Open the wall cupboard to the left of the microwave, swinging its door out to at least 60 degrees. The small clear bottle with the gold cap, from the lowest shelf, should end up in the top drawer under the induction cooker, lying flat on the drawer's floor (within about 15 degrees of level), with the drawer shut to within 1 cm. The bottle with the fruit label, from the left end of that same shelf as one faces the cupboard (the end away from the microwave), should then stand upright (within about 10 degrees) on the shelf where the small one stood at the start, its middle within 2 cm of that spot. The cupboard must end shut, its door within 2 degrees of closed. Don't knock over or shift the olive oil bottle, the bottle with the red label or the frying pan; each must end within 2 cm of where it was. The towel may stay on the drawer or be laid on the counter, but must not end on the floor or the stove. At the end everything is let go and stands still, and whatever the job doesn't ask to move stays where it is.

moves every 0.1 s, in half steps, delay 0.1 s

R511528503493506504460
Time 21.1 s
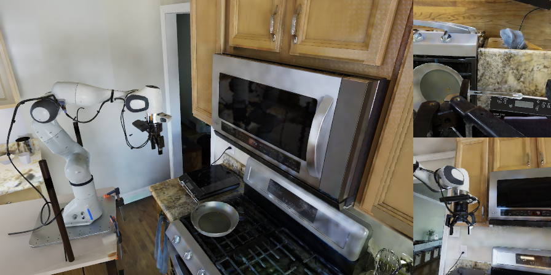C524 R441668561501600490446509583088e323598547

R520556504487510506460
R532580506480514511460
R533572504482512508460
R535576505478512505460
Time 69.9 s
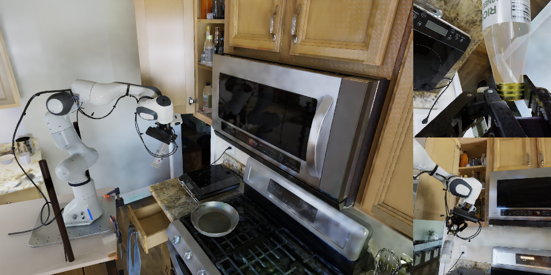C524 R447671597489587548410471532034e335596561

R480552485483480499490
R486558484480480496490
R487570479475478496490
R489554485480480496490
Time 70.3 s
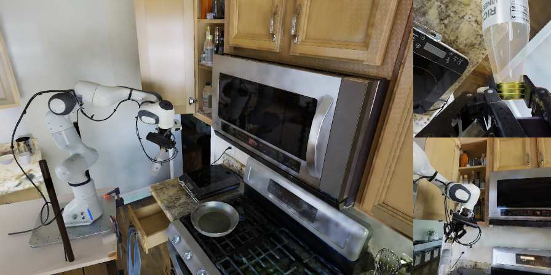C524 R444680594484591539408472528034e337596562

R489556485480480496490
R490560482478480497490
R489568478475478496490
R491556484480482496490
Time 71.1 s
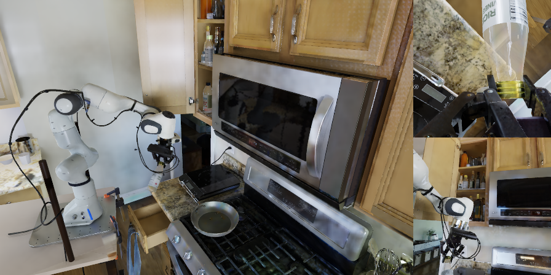C524 R439705586480597512404478519034e342597563

R491558486478484499490
R491560484476484497490
R491570478472484499490
R492556484478488497490
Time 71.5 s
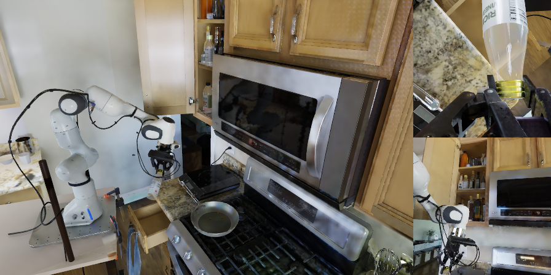C524 R438715583479598501403479514034e345597563

R491560486478486497490
R491562484476484497490
R489570480473482496490
R491556486478484497490
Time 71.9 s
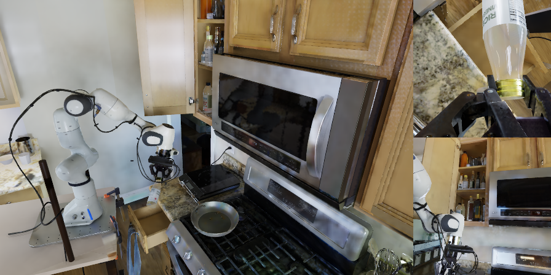C524 R435728579480597485402481508034e352598562

R488558489480482496490
R485562488479478494490
R484566489478476490490
R475572494479468488490
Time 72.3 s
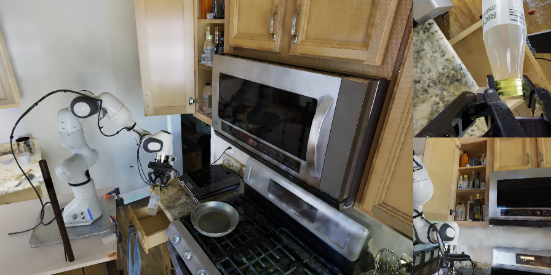C524 R433738577483595475402483501034e357599561

R468572498480464485490
R473552503484470489490
R469540508489466487490
R472532511492462484490
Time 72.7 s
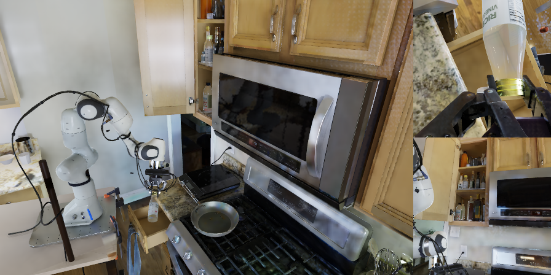C524 R427751576493593465402487486034e363600561

R482516510495468485490
R477510512496468482490
R480504511498470482490
R483502512498470482490
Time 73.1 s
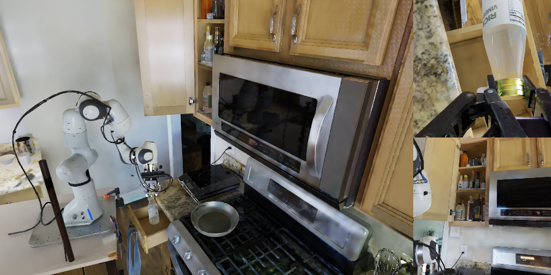C524 R422757579506593465406493467034e365601561

R489494506497478486490
R495490504497480486490
R501488504497482486490
R503486503497482484490
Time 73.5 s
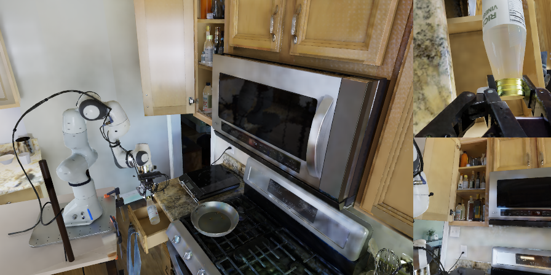C524 R418760580513593467410497457034e365601561

R503488501497484484490
R503488503497484486490
R505488503497484486490
R507486502497488486490
